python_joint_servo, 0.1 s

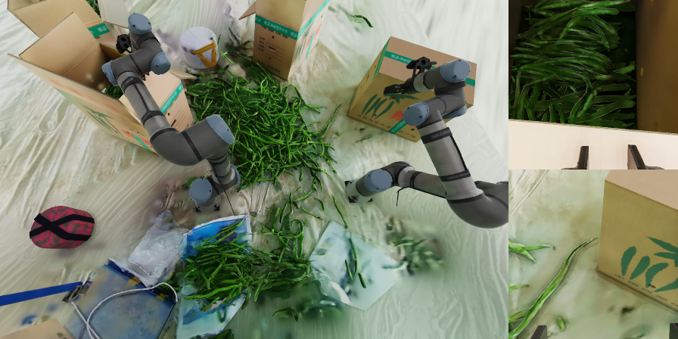R joints -72 -54 -112 -76 81 16, 382 -516 429, 49 -1 -87, -1 -100 1, 88. L joints -59 -91 -83 -75 104 -32, 537 695 429, 18 38 -91, 91 -42 0, 33. Camera -295 231 1208, 37 -5 -93, -6 -100 3
right.servo_j([-1.256, -0.948, -1.951, -1.331, 1.410, 0.282])
right.gripper.move(0.088)
left.servo_j([-1.031, -1.589, -1.451, -1.309, 1.808, -0.556])
left.gripper.move(0.033)

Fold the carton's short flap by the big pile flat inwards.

left.servo_j([-1.025, -1.591, -1.477, -1.288, 1.798, -0.552])
left.gripper.move(0.032)
